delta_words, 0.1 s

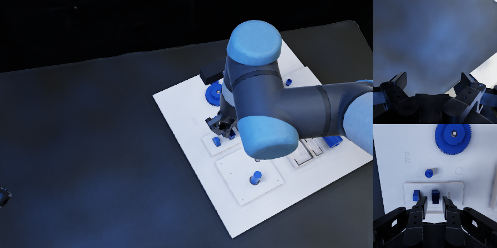R 100 689 324, 0 100 -1, 89 0 46, 26. L -276 443 130, 1 100 -1, 86 -1 -51, 85. Camera 748, 0 90 44, 100 0 0

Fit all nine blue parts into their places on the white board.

R right 4 up 3 away 6 tipaway 0 open 1
